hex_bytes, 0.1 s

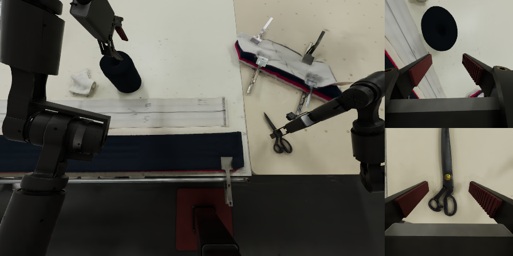R 424 715 191, 0 100 0, 92 -1 40, 84. L -252 479 449, -2 97 24, 24 -23 94, 67. Camera 742, 2 96 29, 100 -2 0

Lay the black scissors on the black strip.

8028008148008008006F8800800800800800800349
